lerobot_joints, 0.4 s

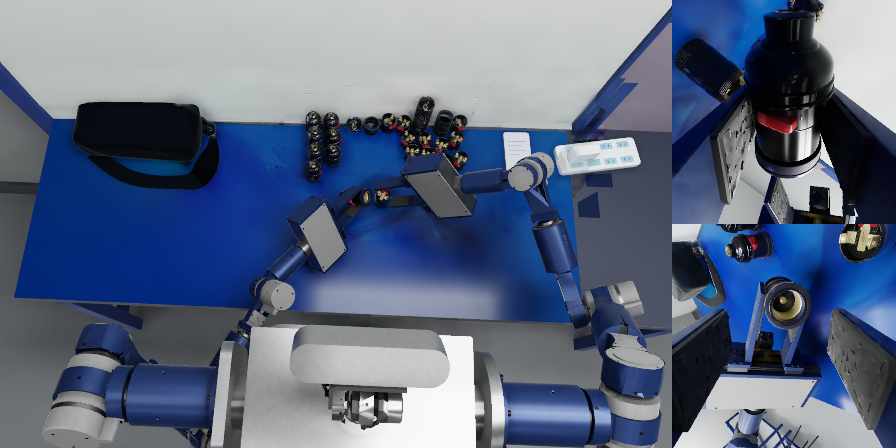R joints -63 71 67 -94 66 82 54, 439 -68 156, 12 73 -67, -34 -61 -72, 53. L joints -65 -111 125 -102 -17 17 -78, 448 -2 95, 76 -62 -19, 50 37 79, 35. Camera 1 37 1297, 30 0 -95, 5 -100 1
{"right_j1.pos": -62.6, "right_j2.pos": 71.5, "right_j3.pos": 66.7, "right_j4.pos": -94.1, "right_j5.pos": 66.4, "right_j6.pos": 82.1, "right_j7.pos": 53.5, "right_grip.pos": 62, "left_j1.pos": -64.9, "left_j2.pos": -111.3, "left_j3.pos": 124.7, "left_j4.pos": -101.8, "left_j5.pos": -17.1, "left_j6.pos": 17.5, "left_j7.pos": -77.8, "left_grip.pos": 40}

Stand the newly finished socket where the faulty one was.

{"right_j1.pos": -62.4, "right_j2.pos": 69.7, "right_j3.pos": 67.7, "right_j4.pos": -96.8, "right_j5.pos": 67.6, "right_j6.pos": 83.7, "right_j7.pos": 55.5, "right_grip.pos": 63, "left_j1.pos": -66.2, "left_j2.pos": -107.6, "left_j3.pos": 127.9, "left_j4.pos": -100.2, "left_j5.pos": -6.9, "left_j6.pos": 13.6, "left_j7.pos": -66.8, "left_grip.pos": 0}
